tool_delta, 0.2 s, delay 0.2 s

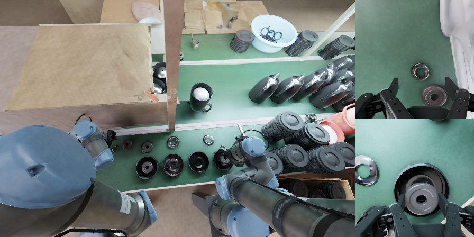R 317 835 125, -1 100 0, 78 1 -63, 62. L -333 849 185, 0 100 0, 15 0 99, 83. Camera 896, 5 91 40, 100 -5 0

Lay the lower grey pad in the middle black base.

R500500500500500500460 L449525501500500477501
